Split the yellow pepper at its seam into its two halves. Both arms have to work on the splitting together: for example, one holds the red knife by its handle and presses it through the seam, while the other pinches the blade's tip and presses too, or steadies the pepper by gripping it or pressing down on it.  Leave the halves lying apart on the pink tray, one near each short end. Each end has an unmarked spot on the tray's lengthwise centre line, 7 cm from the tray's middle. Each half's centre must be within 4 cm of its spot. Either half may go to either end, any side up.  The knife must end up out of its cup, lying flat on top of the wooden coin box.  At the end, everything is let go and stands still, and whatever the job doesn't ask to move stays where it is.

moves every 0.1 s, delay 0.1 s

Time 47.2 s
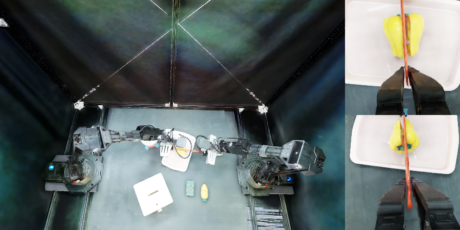C564 R540763326434574513517497599004 L507771331535593493481500402002

R499498499
R499498500
R499498499
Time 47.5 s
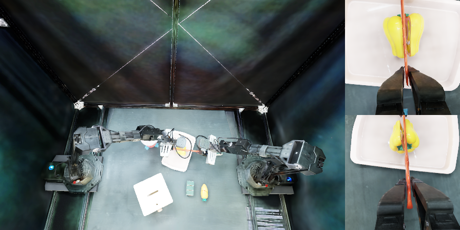C564 R540763326434574513517498599004 L507771331535593493481500402002

hold
hold
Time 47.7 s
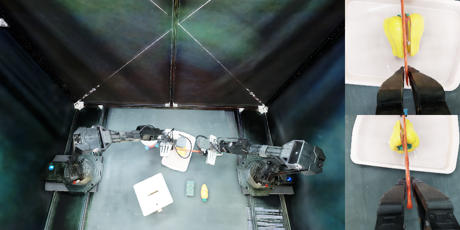C564 R540763326434574513517498599004 L507771330535593493481500402002

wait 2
R499498500
R499498500 L500499500501500500524
R499497500 L500498501501500500524
R499496501 L500496501500500500518
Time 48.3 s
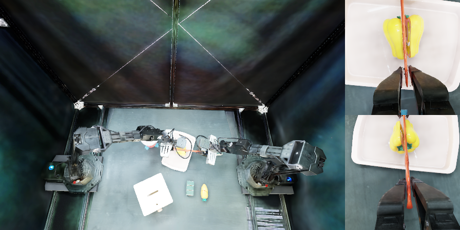C564 R540762326434574513517499598004 L507771329536593493480501402023

R499496501 L497495504
R499497502 L494485507
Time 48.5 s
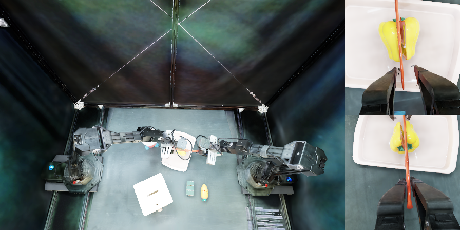C564 R540762325434574512518499598004 L507771329535593493480500402025

R499498501 L490476508
R499498508 L487464512
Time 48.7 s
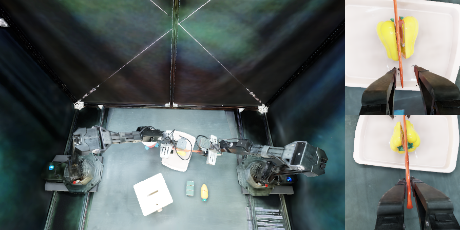C564 R541762325434574512517499599004 L507768328535593492479500402025

R500499515 L484459517
R500499519 L482462519
